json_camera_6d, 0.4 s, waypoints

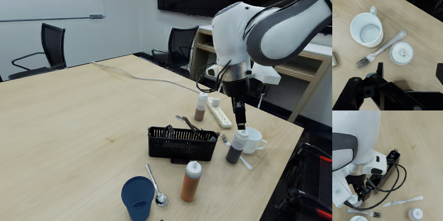R 253 36 571, 31 82 48, -24 55 -80, 79. Camera 546, 5 -82 -58
{"arm": {"position": [0.253, 0.036, 0.571], "rotation": [0.920, -0.136, -0.369, -0.238, 0.553, -0.798], "gripper": 0.079}}

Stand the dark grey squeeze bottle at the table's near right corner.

{"arm": {"position": [0.276, 0.108, 0.618], "rotation": [0.918, -0.139, -0.372, -0.241, 0.551, -0.799], "gripper": 0.080}}
